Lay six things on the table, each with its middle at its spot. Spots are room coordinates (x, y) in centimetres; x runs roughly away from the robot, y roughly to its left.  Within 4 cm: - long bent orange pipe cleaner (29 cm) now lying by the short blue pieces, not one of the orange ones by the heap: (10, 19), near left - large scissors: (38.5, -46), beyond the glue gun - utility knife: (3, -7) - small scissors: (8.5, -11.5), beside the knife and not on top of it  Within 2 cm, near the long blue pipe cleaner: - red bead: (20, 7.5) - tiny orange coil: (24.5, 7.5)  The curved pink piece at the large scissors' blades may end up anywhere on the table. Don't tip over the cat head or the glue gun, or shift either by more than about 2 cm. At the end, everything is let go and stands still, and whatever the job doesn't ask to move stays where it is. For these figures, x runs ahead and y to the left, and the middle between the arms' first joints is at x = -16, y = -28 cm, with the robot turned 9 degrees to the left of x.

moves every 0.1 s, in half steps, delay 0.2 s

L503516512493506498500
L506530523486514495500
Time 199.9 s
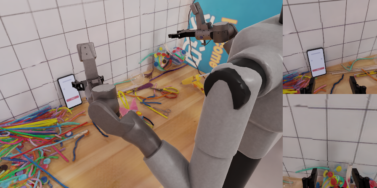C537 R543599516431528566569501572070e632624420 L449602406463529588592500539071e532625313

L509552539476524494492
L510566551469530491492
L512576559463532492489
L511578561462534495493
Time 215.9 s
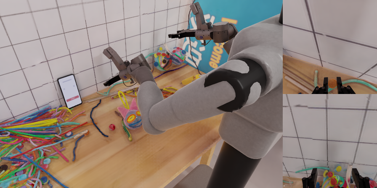C537 R543599516431528566569501572070e632624420 L453649469433562542553500585017e510610362

L491486488500510498490
L481474474497518497490
L462450452495530495490
L454436439494540491490
L442426423492544494490
L447428418490548494490
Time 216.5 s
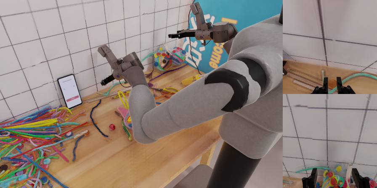C537 R543599516431528566569501572070e632624420 L448642461448568552571499571017e500608350

L456442412491550496490
L463454406492548500490
L485488397490548502490
L503510394490550502490e461396382
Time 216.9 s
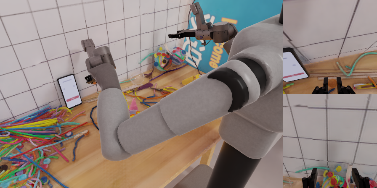C537 R543599516431528566569501572070e632624420 L442631444474573563592498539017e484595328

L524540395492546502490e485418395
L532556402494540501490
L551572412494538499490
L549574414496534501490
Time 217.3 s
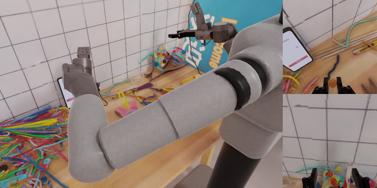C537 R543599516431528566569501572070e632624420 L447637425497575566600500505017e478579307

L550572434498528499490
L548574451496522499490
L543566483498512499490
L535560502
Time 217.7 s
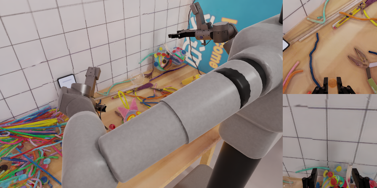C537 R543599516431528566569501572070e632624420 L457651412510576564599501484017e480575298

L525542510
L516530506
L503514503500500500514
L502506501500500500511
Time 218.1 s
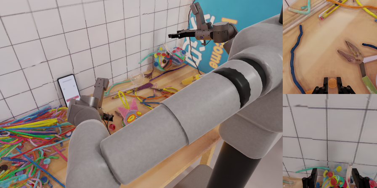C537 R543599516431528566569501572070e632624420 L462659413512576564598500483017e481578299

L500500502500500500508
hold
hold
hold
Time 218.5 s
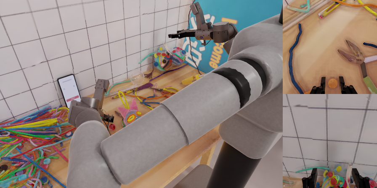C537 R543599516431528566569501572070e632624420 L462660413512576563598499483027e480579300

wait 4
L492482510500510502500
L482466519500520502500
L478452538495532503500
L483450549489542507500
L497454564489544513500
L508466566484544518500
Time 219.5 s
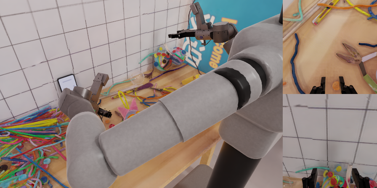C537 R543599516431528566569501572070e632624420 L460655416522580556593500463027e478579307

L525476568482544521500
L529480569483542525500
L534488566484542529495
L536490565485542530495
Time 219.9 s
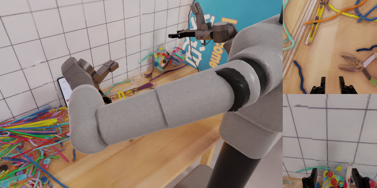C537 R543599516431528566569501572070e632624420 L464649430525590534574505432027e475578329

L540492562485542530495
L540492562487542530500
L539494558491544529500e516458585
L538496557493544529500e519454578
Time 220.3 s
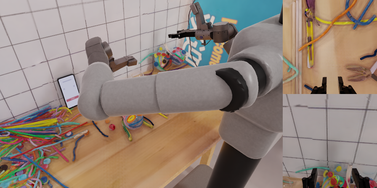C537 R543599516431528566569501572070e632624420 L471648442512598518548510413021e476573349

L533496550493546529500
L534498547494548526500
L532502531490550517500
L532504521486552510500e530472555
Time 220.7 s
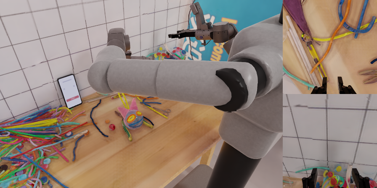C537 R543599516431528566569501572070e632624420 L479648453497599512513512402021e481567364

L524516515485548506500e533476552
L519526510485544506500
L512540507491526504500
L506548507496508501500
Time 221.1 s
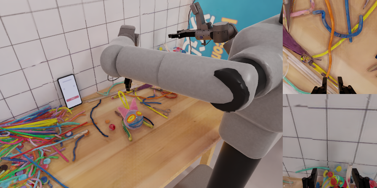C537 R543599516431528566569501572070e632624420 L485650456495600503476502403021e487564374

L502532500
L501512498e503494505
Le500488502
hold
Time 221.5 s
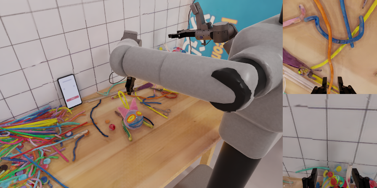C537 R543599516431528566569501572070e632624420 L486657457496600501473500404021e491566378

hold
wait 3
L502506500500500500495
L504512499500498500495
L504514499
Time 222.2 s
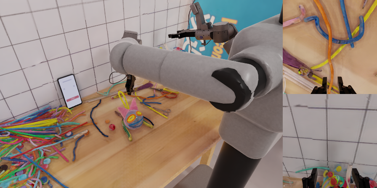C537 R543599516431528566569501572070e632624420 L486656457495600501473500404019e491565378

L504516499
L504514499e503492505
L501514498e504488507
L493510498
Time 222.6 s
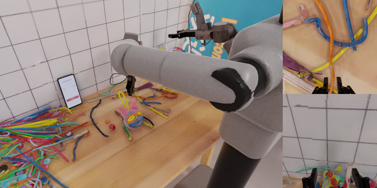C537 R543599516431528566569501572070e632624420 L487660457496600501474500403017e492566379

L496512499
L500510500
L500512498
L500512500
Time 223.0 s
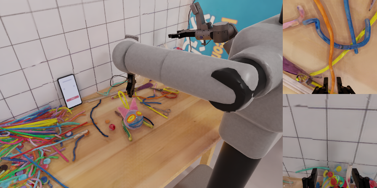C537 R543599516431528566569501572070e632624420 L486661457495600501474500403017e493565380

L502512500
L502512500
L500500500
L500500500
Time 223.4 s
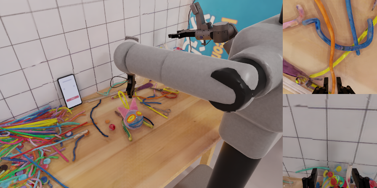C537 R543599516431528566569501572070e632624420 L486662458495600502474500403015e493566380

hold
hold
L501504498
L501504498
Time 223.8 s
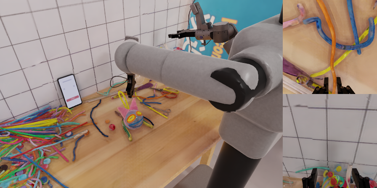C537 R543599516431528566569501572070e632624420 L486662458495600502474500403015e494566380

L501504498500500500485
L501504498500500500485
L500502500500500500494
hold
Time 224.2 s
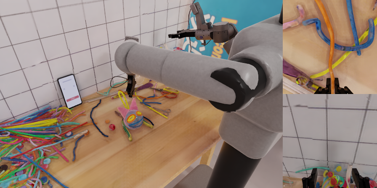C537 R543599516431528566569501572070e632624420 L487663458495600501474500404003e494567380

hold
hold
L500480500
L500462500
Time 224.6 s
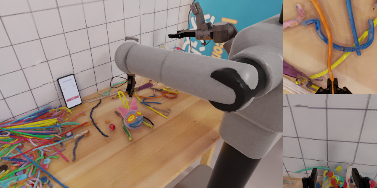C537 R543599516431528566569501572070e632624420 L486663458495600501474500403003e493566380

L495444497
L494436491
L492442485e476448479
L492452485e481448480
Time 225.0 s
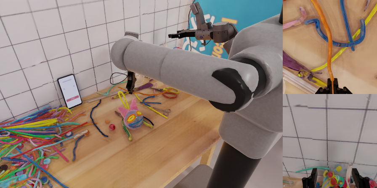C537 R543599516431528566569501572070e632624420 L486654456495600501474499404003e491561378

L487472491
L493488498
hold
hold
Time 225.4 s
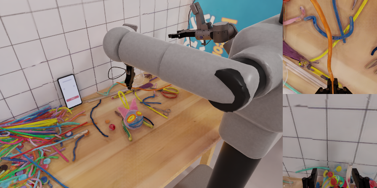C537 R543599516431528566569501572070e632624420 L486648455495600501473500404003e488555375

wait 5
L484498485500490500498
L468496471500480500498
L444494446500466500498
L430492431500456502498
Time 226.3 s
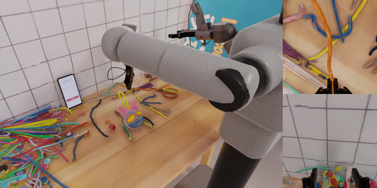C537 R543599516431528566569501572070e632624420 L482648452494600501481500402003e485554372

L419492419500450502498e461474431
L421492414500450500498e465472430
L423492405499448502498
L433494401500448502498
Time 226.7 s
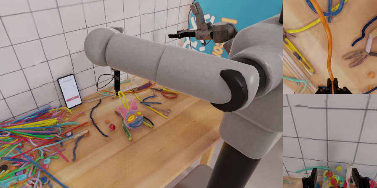C537 R543599516431528566569501572070e632624420 L467646436494600499516500401003e478551359

L444496396500448500498
L453498392500448500498
L467500389500450500498
L478502386500452500498
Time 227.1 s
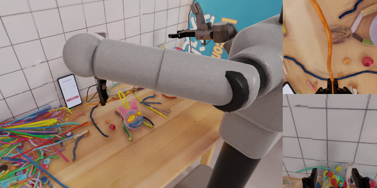C537 R543599516431528566569501572070e632624420 L454645415494600496553500415003e472548341

L491504385500454500498
L500506383498456500498
L513508384498460500498e512502398
L522508386500462500498
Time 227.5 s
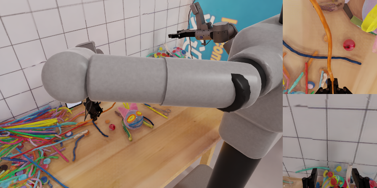C537 R543599516431528566569501572070e632624420 L451646390495600493579500439003e472549321

L524508385500464500498
L525510385500464500498
L524512389500464500498
L523514391500464500498
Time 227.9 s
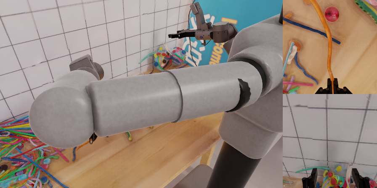C537 R543599516431528566569501572070e632624420 L456648366497600491593500464003e477551300

L519526407500470500498
L516536422500476500498
L511546450500488500498
L506556472
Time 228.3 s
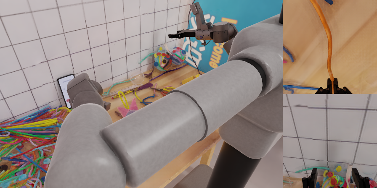C537 R543599516431528566569501572070e632624420 L459653347498600491599501485003e485556284

L501546485
L500532492
L500516498498500500514
L500506498498500500514
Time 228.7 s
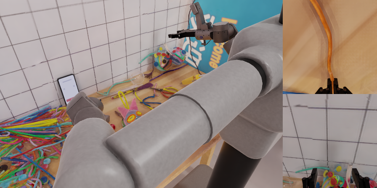C537 R543599516431528566569501572070e632624420 L460662343499600491599500487003e487557282

L498500499500500500511
hold
hold
hold
